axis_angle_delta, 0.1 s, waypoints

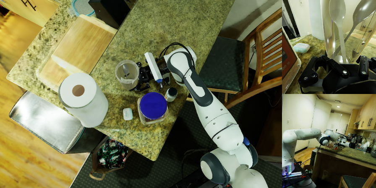R 826 106 32, 15 94 -32, 99 -16 0, 76. Camera 520 203 997, 22 -13 -97, -49 -87 0

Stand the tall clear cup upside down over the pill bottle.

position: -0.4 -3.9 4.7; rotation: -0.93 0.18 -0.32 9.2; gripper: 3.7
